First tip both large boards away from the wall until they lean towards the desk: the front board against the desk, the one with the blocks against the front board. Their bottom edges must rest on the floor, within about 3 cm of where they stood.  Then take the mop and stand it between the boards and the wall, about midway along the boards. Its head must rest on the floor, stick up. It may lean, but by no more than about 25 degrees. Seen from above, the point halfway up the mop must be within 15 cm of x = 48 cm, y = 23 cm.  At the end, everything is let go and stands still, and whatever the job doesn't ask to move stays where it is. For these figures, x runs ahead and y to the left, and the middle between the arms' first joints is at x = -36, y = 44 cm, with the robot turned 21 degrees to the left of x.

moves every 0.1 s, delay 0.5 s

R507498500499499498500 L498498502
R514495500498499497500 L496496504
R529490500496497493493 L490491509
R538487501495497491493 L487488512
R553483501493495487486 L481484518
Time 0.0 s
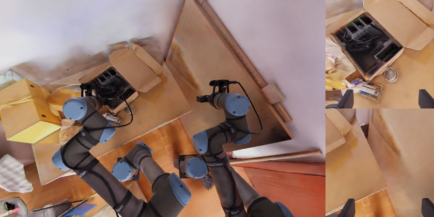C573 R567697328497588547600500506088 L426698323498588547600500504088

R560480501492495485493 L478482521
R567478500490493484486 L473480526
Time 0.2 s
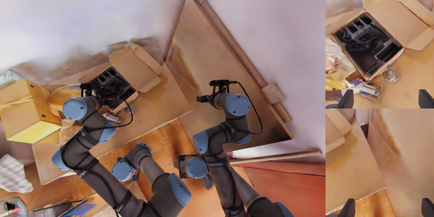C573 R569696328499589546600498507088 L425698323498588547600500504088

R567477501490493484492 L471479527
R568478501490493484485 L468480530
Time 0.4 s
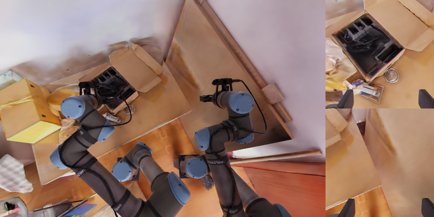C573 R575694328502590544599493509081 L423696325498588547600500504088

R567477501491494483492 L466481531
R567478501491494484485 L465484533
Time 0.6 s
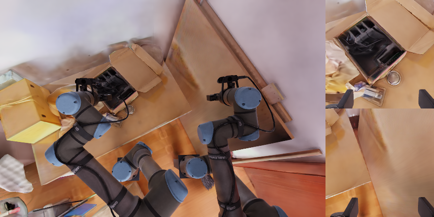C573 R586691328509592539598485513074 L419693329498588547600500504088

R568478501491494484493 L464485533
R569483502492494486488 L465487533
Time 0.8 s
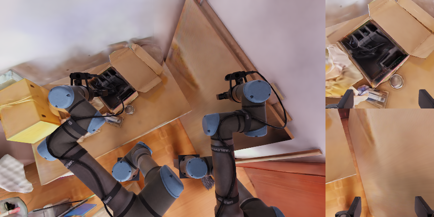C573 R595688328515592535596478517070 L416690332498588547600500504088

R570486503493495487495 L466489532
R567493505495497491493 L468492529
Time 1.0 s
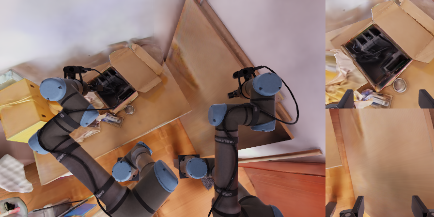C573 R610683328525592529592468524058 L409685339498588547600500504088

R563497505496498494500 L470494527
R551503505498499497500 L475496523
